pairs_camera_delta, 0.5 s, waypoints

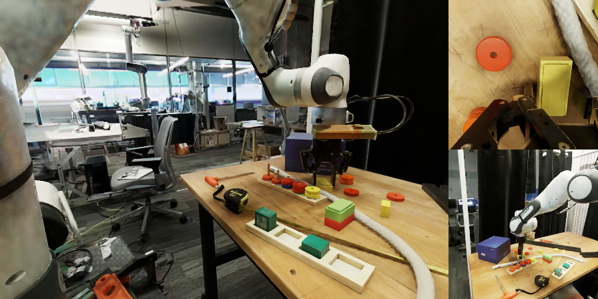R 292 95 652, 2 98 20, -99 -1 15, 44. Camera 261, -3 -98 -21

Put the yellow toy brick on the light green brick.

position x=+1 y=-1 z=+0 rotation rx=+0.4 ry=+0.1 rz=-0.3 grip=-44
